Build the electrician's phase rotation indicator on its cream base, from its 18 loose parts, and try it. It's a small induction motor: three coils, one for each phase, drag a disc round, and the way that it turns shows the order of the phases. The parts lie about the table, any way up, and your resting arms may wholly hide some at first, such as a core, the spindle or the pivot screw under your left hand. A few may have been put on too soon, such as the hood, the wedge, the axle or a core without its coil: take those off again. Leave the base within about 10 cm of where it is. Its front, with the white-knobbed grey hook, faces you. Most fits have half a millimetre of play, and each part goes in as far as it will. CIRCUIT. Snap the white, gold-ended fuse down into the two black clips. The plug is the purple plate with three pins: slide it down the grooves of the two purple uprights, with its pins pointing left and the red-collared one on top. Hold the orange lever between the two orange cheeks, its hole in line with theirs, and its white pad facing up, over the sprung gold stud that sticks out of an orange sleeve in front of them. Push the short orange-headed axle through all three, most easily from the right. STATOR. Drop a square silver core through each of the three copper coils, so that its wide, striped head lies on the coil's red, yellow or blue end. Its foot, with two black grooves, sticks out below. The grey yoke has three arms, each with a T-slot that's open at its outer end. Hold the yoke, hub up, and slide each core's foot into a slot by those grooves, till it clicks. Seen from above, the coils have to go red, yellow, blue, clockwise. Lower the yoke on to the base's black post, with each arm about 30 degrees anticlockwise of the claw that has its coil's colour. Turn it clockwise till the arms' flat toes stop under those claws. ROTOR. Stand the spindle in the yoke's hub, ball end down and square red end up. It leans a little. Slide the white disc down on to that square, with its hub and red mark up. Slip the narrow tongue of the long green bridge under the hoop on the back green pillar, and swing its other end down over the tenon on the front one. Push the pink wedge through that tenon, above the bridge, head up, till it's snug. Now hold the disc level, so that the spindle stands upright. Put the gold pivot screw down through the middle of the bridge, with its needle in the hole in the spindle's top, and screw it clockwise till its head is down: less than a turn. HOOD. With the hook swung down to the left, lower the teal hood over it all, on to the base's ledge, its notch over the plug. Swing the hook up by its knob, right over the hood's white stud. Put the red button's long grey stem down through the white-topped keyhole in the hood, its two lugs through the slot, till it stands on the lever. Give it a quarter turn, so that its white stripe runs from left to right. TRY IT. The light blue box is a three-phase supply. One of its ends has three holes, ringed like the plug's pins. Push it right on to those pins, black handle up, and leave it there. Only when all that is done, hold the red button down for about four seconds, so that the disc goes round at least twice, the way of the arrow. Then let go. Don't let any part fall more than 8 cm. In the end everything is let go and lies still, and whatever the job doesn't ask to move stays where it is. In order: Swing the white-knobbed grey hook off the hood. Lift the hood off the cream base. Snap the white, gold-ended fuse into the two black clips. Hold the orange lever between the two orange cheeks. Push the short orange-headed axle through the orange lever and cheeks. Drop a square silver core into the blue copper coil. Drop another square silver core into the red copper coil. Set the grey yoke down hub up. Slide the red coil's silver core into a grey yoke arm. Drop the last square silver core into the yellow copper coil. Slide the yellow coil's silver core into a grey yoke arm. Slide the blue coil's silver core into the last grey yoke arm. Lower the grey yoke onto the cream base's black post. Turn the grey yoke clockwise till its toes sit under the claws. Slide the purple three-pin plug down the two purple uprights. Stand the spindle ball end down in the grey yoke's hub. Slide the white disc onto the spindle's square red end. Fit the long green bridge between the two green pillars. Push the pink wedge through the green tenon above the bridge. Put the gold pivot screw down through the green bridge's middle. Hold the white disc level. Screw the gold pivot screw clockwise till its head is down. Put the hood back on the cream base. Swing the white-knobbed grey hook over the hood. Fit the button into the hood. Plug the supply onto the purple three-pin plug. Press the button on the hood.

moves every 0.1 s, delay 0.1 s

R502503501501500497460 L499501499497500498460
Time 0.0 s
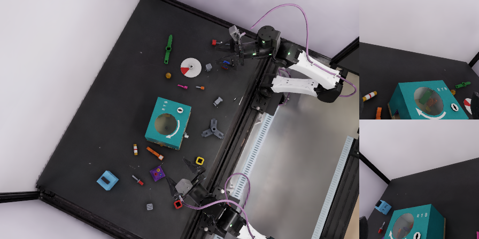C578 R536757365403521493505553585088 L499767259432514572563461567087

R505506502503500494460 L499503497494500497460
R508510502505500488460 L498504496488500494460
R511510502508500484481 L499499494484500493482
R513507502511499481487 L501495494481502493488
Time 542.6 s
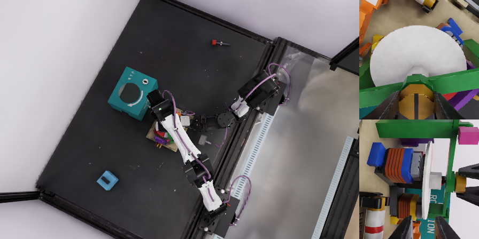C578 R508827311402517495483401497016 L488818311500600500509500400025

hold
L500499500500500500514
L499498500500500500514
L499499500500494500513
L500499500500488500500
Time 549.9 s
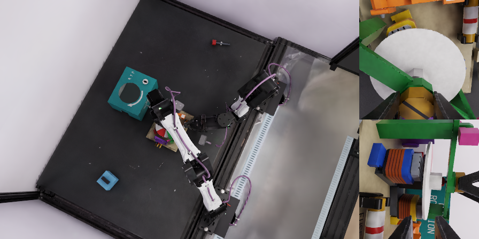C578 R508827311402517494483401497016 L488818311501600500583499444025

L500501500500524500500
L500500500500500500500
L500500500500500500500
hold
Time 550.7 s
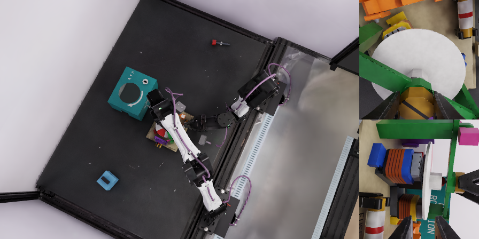C578 R508827311402517494483401497016 L489818311501600500578499437027

L500500500500500500511
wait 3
L500494500
L500488500
L500480500
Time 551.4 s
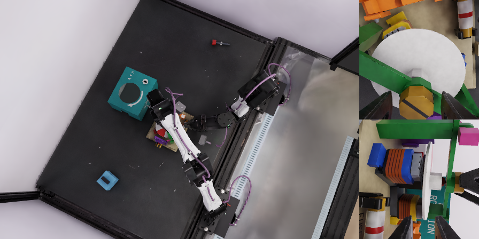C578 R508827311402517494483401497016 L489818311501600500578499437038

L500477500
L502486498
L503498496496500498500
L504509494495500497500
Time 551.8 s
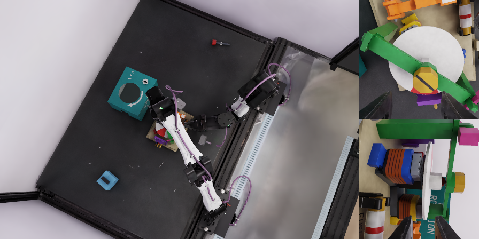C578 R508827311402517494483401497016 L488808312499600504578503437038

L502511496495500497500
L501510498497500498500
L501510499497500498500
L501508500
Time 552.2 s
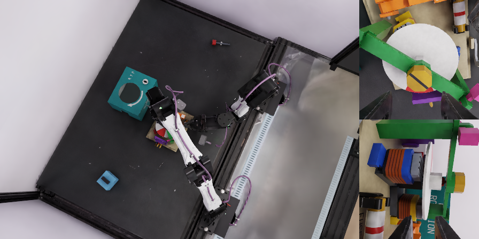C578 R508827311402517494483401497016 L488810311500600502578501437038

L501506500
L501503499
hold
hold
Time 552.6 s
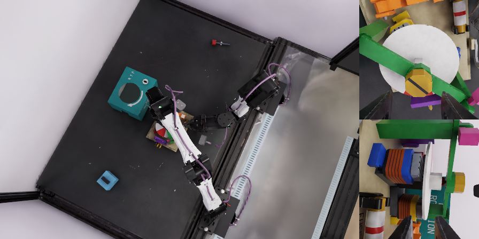C578 R508827311402517494483401497016 L488811311501600500578499437038

hold
R508496501500500500523 L501496498500500500488
R515491501500500500523 L501492496501500500488
R515487505500501500515 L503492488505499497491
R515487510500502499500 L504493482509498495500
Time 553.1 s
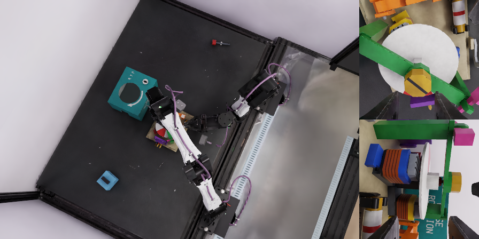C578 R510824311401515493485401499039 L489812310502600499578498437027

R505492518496504495500 L505492475516497493500
R497499524494506491500 L502484478526496495500
R490503528489508487500 L501481484532497496500
R484504530485509485500 L501482490535499498500
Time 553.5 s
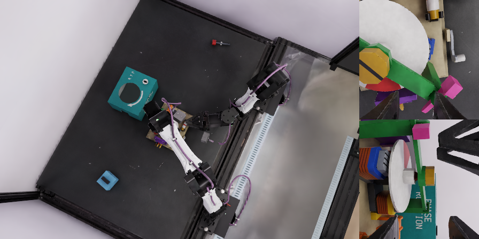C578 R509817315401516496484401507039 L492814296513599507582494444027

R482505524483509485500 L500486497535501499500
R483504519481508485500 L500490499534502500500
R486507517482508485500 L499490500534502502500
R488509518482508485500 L499488499534502504500
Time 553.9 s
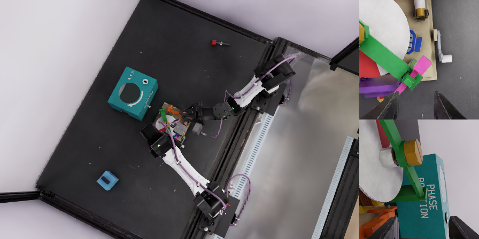C578 R503815322403523501478405524039 L494815290516595528585501447027

R489507518481510486500 L499486497535503507500
R489506518480511486500 L499484495537503509500
R488504518479513486500 L498484493537503511500
R488502519478514486500 L498484492537504513500
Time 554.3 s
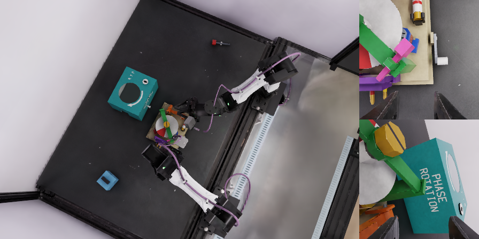C578 R498814327406534506472414543039 L496816283514585551587515452027

R489502520477515487500 L498483492536505516500
R491504520477516487500 L499483491536505518500
R492505520478516487500 L500483487534505520500
R492505519478517487500 L501483485533506521500
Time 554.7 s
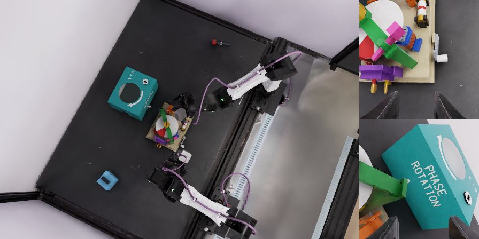C578 R492811332410543511473428564039 L498817275506569572586533462027

R492506519478517487500 L501482485529506521500
R493511519479518486500 L502483486525507520500
R494516520480519485500 L502483494518507517500
R494519520480519484500 L502484500513507513500
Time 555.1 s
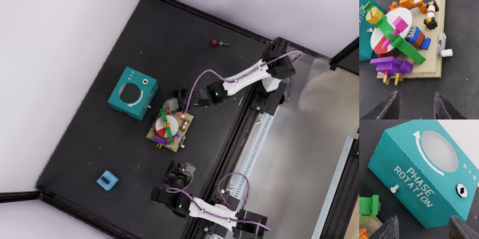C578 R486806337415551515483448583039 L498816267496551586581553473027

R495518520480520485500 L502486505509507510500
R495516520480520486500 L501489504508505508500
R495515520481521486500 L500490503506504507500
R495514520481521486500 L499491503506503506500
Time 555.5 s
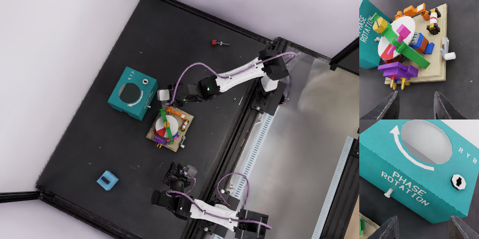C578 R481805342423560519497466594039 L499815268497547588577557472027

R495514521481522486500 L499493503505503505500
R496514522481522487500 L499495502503502504500
R496514523482523487500 L500498501
R496514523482523486500
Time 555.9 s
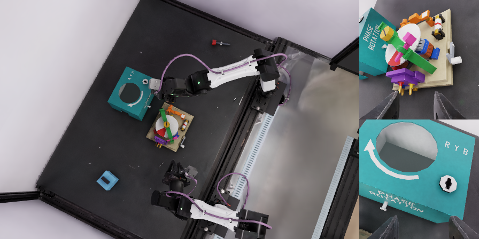C578 R475802348430568522515484598039 L498813269497543590573562473027

R496514523484522487500
R498516521486520487500
R504518517489515487500
R505520514492512488500
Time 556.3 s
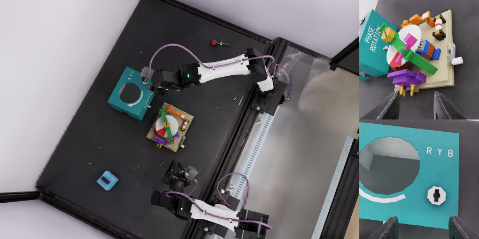C578 R470800353437574524533498594039 L499813269497543590573563473027

R506520512494509489500
R506518510496507490500
R505519509497505491500
R505521508499503492500
